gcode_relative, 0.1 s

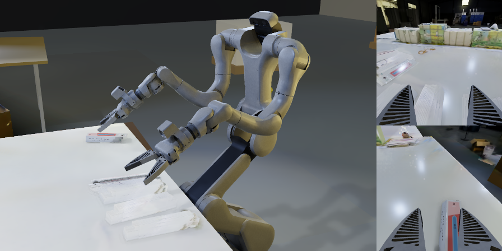R 351 -433 90, 64 -43 -64, -52 -85 5, 82. L 525 232 147, 91 1 -41, 1 -100 -1, 119. Base. Camera 1160 1428 816, -55 -77 -34, -81 58 0

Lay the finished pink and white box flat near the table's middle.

T1 G91 G1 X-5.3 Y-4.8 Z-3.4 A0.3 B0.6 C-1.0 S84.0
